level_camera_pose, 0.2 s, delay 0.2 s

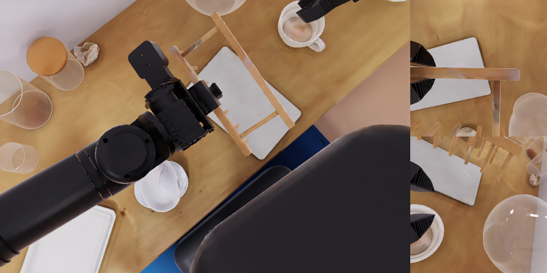R 206 727 374, -62 76 -18, 28 43 86, 29. L 8 747 192, 24 91 35, 78 -39 49, 14. Camera 887, 0 99 15, 100 0 0
R551682344438576482528543586029 L502687298524591535578461549014

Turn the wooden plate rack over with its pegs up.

R545675336421554471513561578030 L491683297540575553575440528000
